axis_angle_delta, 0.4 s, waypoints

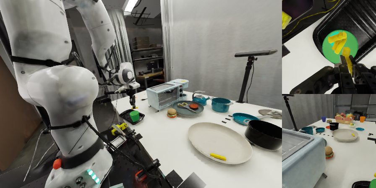R 310 305 132, 0 1 -100, 51 86 1, 9. Camera 100 -331 457, 39 86 -32, 87 -46 -16

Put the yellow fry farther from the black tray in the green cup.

position: -1.3 0.0 -2.3; rotation: -0.45 0.65 0.61 0.2; gripper: 0.0
